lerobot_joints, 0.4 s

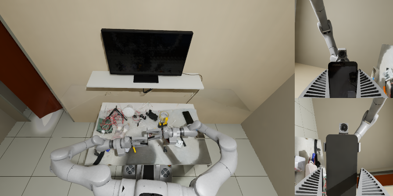R joints 9 -54 -125 -85 -35 59 -42, 404 28 269, -14 98 -13, 17 15 97, 78. L joints 14 82 112 -108 47 -46 53, 347 45 275, 13 -99 11, -16 -13 -98, 61. Camera -78 30 1247, 66 3 -75, 8 -100 3
{"right_j1.pos": 8.7, "right_j2.pos": -53.7, "right_j3.pos": -125.5, "right_j4.pos": -85.4, "right_j5.pos": -34.9, "right_j6.pos": 59.5, "right_j7.pos": -41.5, "right_grip.pos": 65, "left_j1.pos": 13.7, "left_j2.pos": 82.2, "left_j3.pos": 112.2, "left_j4.pos": -107.9, "left_j5.pos": 47.4, "left_j6.pos": -45.6, "left_j7.pos": 52.5, "left_grip.pos": 51}

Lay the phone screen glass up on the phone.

{"right_j1.pos": 8.9, "right_j2.pos": -53.6, "right_j3.pos": -125.6, "right_j4.pos": -85.4, "right_j5.pos": -34.8, "right_j6.pos": 59.4, "right_j7.pos": -41.4, "right_grip.pos": 46, "left_j1.pos": 13.7, "left_j2.pos": 82.2, "left_j3.pos": 112.2, "left_j4.pos": -107.9, "left_j5.pos": 47.3, "left_j6.pos": -45.6, "left_j7.pos": 52.6, "left_grip.pos": 43}
